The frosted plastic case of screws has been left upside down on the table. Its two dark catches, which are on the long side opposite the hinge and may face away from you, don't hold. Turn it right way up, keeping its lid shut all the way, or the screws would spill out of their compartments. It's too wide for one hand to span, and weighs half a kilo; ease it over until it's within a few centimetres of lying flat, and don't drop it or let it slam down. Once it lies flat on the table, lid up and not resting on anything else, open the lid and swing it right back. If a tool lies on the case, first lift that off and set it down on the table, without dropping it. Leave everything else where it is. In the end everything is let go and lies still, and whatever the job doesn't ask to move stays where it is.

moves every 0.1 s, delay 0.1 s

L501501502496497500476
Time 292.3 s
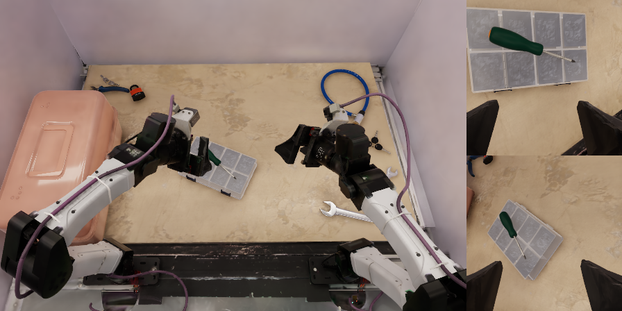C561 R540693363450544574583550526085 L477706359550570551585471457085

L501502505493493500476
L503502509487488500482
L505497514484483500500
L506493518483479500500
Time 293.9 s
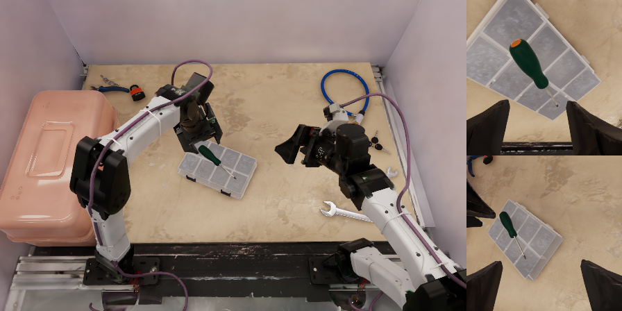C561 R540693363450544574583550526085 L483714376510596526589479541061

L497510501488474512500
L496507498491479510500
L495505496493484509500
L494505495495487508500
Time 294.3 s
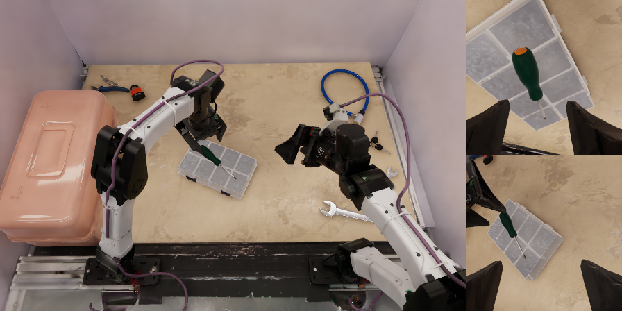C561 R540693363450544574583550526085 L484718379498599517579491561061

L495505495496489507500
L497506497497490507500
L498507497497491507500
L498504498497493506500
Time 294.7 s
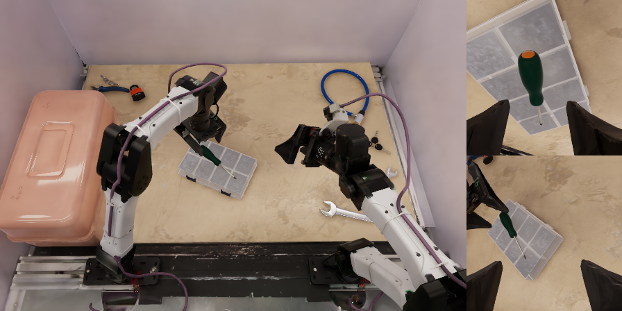C561 R540693363450544574583550526085 L483720378492599513572497569061

L498501498498495505500
L497499497499497504500
L497497497499498503500
L497497496499499503500
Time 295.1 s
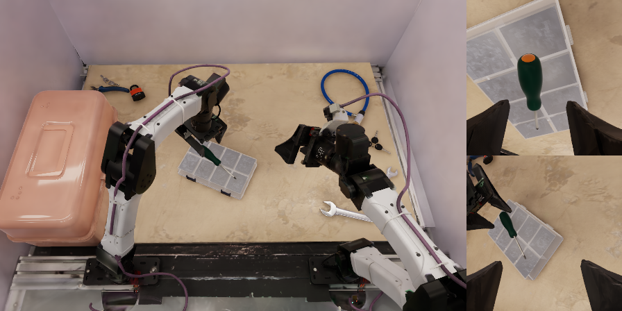C561 R540693363450544574583550526085 L483722379489599511569499572061

L497497496499499503500
L498497497
L499498498
hold
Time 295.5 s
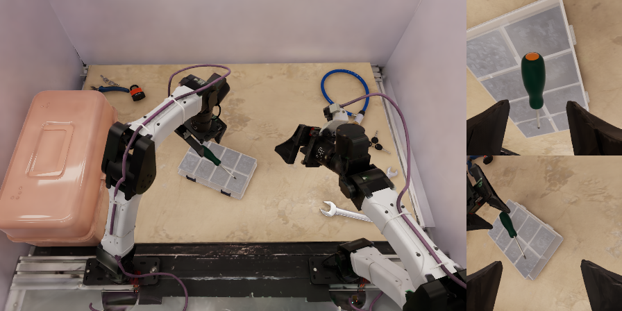C561 R540693363450544574583550526085 L483721378487599511569501573061

L499501499
hold
hold
hold
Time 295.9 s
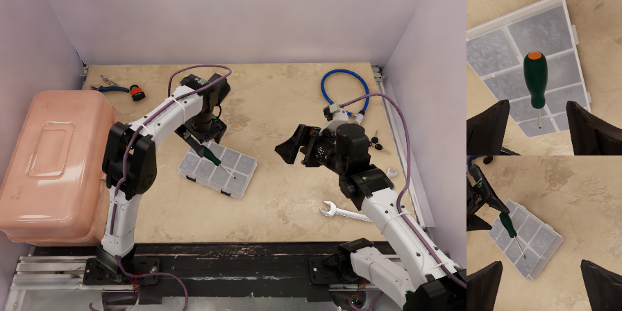C561 R540693363450544574583550526085 L483721378486599510568502573061

hold
L500509500501499500500
L500516499501498500500
L499517498
L500518498500498499500
L501515500
L502513501
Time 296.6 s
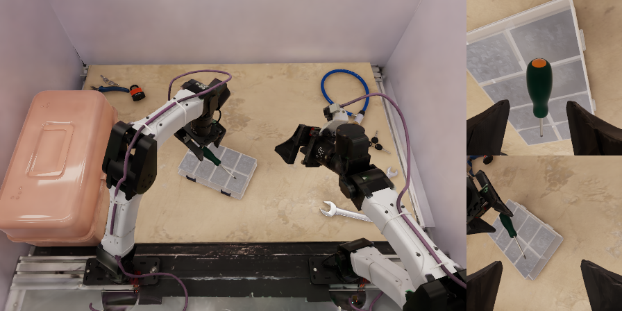C561 R540693363450544574583550526085 L482725377485598509567503574061

L501513500
L501512500
L501512500
L501513499
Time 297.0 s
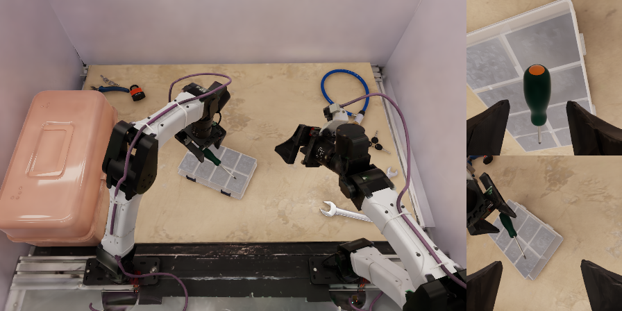C561 R540693363450544574583550526085 L482728377486598510567502574061

L501513500
L500511499
L500509499
L500507499
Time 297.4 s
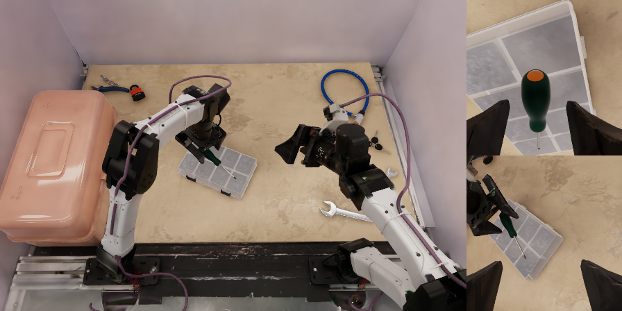C561 R540693363450544574583550526085 L482730377486598510567502574061

L500506498
L500506498
L500506498
L499505498
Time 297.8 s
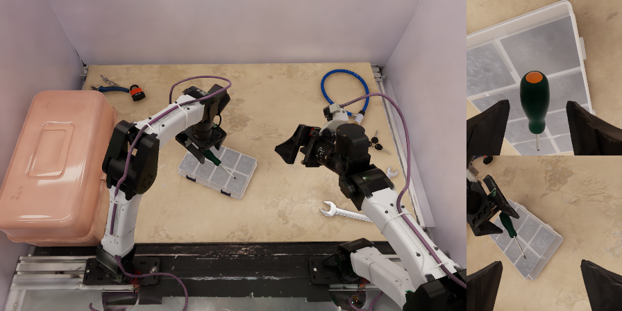C561 R540693363450544574583550526085 L482731377486598511567501574061

L500503499
hold
hold
L500500500500499500460
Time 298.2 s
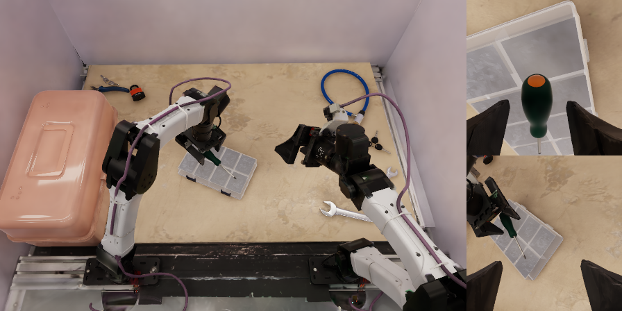C561 R540693363450544574583550526085 L482732377486598510567502574061

L500500499500499500460
L500500499500499500460
L500499499500500500473
L500499499500500500474
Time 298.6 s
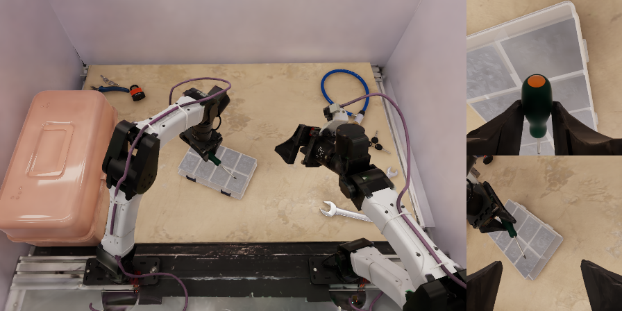C561 R540693363450544574583550526085 L482732377486598511567501575028

L500499499500500500474
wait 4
L496490500500501500490
L491481501499502500490
L478474503499510499490
L467468505498518499490
L471468508500517498490
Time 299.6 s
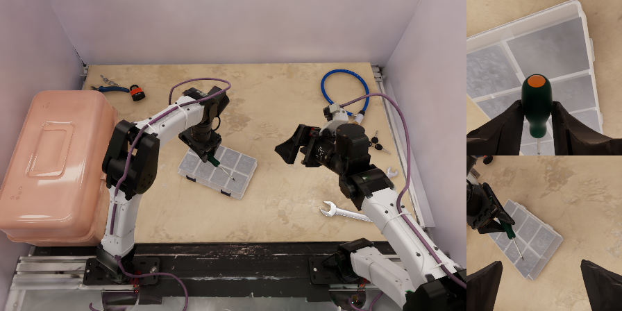C561 R540693363450544574583550526085 L480732376486599508569504573028

L465468510501519497490
L464471509501522497490
L467475507501522497490
L460480508501523498490
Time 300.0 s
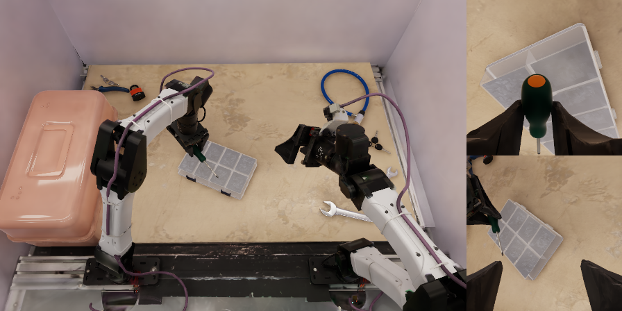C561 R540693363450544574583550526085 L471726379489599508578504562028

L457485507502525498490
L464487507502523498490
L462490510504525498490
L461492514505527497490
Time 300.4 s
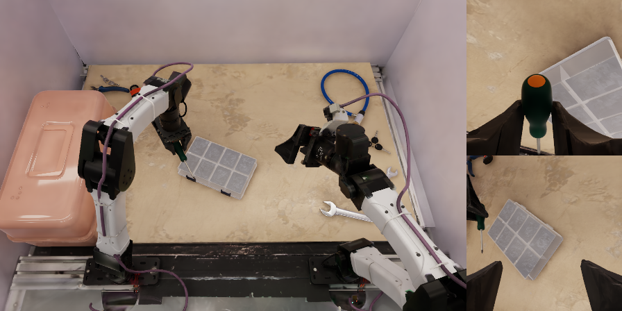C561 R540693363450544574583550526085 L458725379490599507588505548028

L471492512506523497490
L471495513506524498490
L473498514507527498490
L474507514508528498490
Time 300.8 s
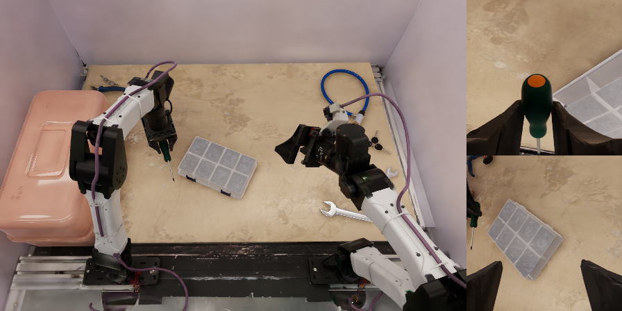C561 R540693363450544574583550526085 L448727380493599507595504531028

L474512514508525498490
L481507515508519498490
L489505517509514498490
L495504518509510498490
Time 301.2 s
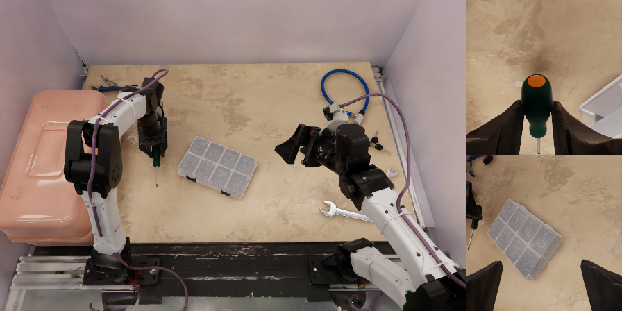C561 R540693363450544574583550526085 L441734379496600508599503513028

L496508514507506498490
L495507513506504498490
L495504513506503498490
L496504512505503499490
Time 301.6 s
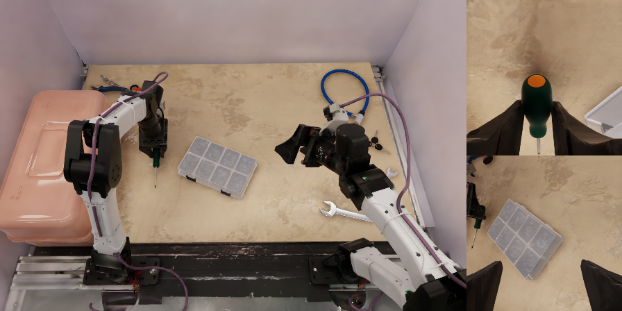C561 R540693363450544574583550526085 L441737381497599512600502508028

L497505511504503499490
L497506510504503499490
L497508509503502499490
L497509508503502499490
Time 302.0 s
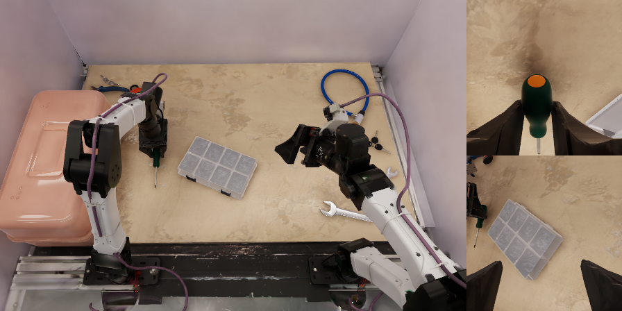C561 R540693363450544574583550526085 L440739381497599514600502508028

L497507509502502499490
L497504509503502499490
L497502509502502499490
L497501509503502499490
